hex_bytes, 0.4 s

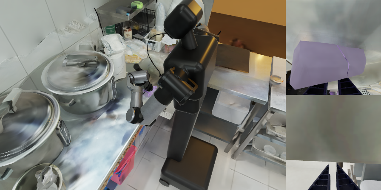R 236 1060 1035, -6 99 -10, 45 11 88, 11. L 33 969 968, 21 87 45, -86 -6 51, 18. Camera 995, 0 73 68, 100 0 0

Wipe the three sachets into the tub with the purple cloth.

800800800800800800FFF8538447DA800800800FFF
